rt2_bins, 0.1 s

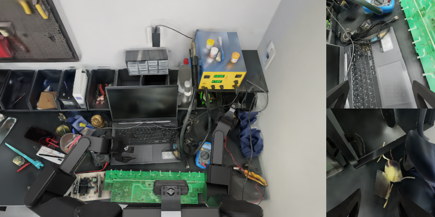R 536 -332 65, 60 -37 -71, -53 -85 -1, 47. L 337 146 173, 14 -73 -67, -91 17 -38, 84. Camera -22 20 1180, 49 -1 -87, -2 -100 0

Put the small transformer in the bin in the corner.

0 129 128 123 128 128 128 136 128 128 128 128 128 128 37
